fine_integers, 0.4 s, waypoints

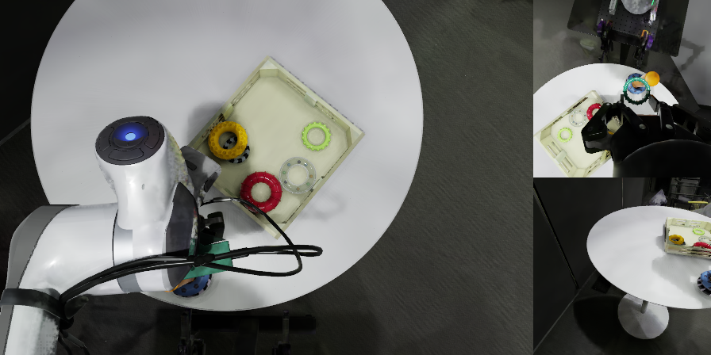R 458 54 222, -36 -3 -93, -21 98 5, 59. Camera 496 -78 963, 12 0 -99, 4 -100 0
45757,5419,22225,3109,-27551,-194,5935

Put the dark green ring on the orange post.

41425,9012,21121,-131,-27652,272,1876
